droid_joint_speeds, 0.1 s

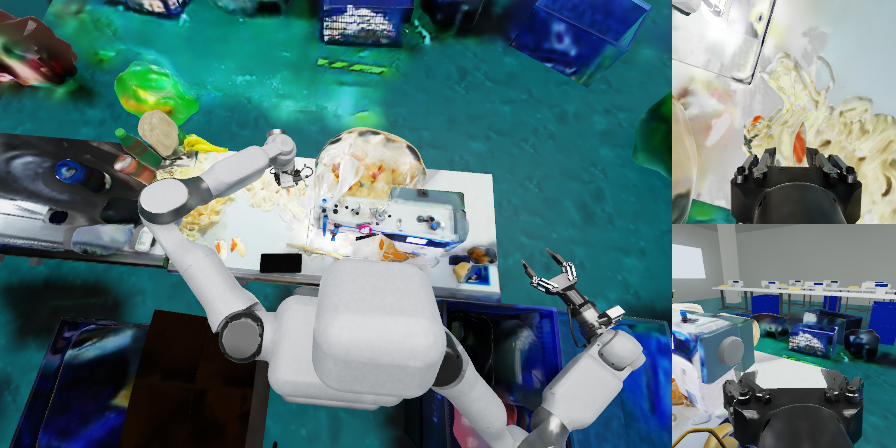R joints -117 45 99 86 52 -4 -75, 295 -570 215, 84 47 -26, 49 -87 1, 88. L joints 141 48 -93 -87 7 -27 65, 534 232 38, 8 3 -100, -32 95 1, 39. Camera 22 18 1155, 32 2 -95, 9 -100 1

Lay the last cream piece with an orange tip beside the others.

[0.00, 0.00, 0.00, 0.00, 0.00, 0.00, 0.00, 0.00, -0.24, -0.56, 0.03, -0.74, 0.05, 0.16, 0.13, 0.70]
